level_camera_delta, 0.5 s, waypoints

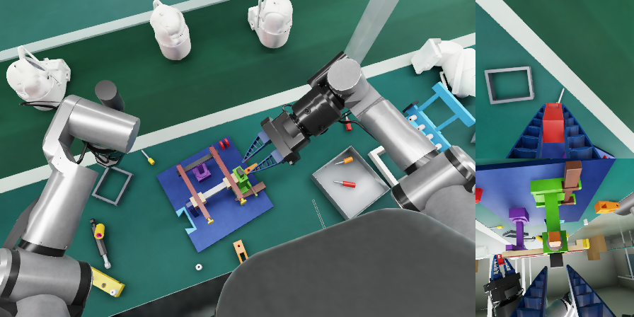R 29 720 239, -73 51 -46, 52 -3 -86, 26. L -287 764 298, -21 95 22, 43 -11 90, 21. Camera 878, 0 94 33, 100 0 0

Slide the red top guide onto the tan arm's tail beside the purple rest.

R501500501500500499499 L630488464489563505479
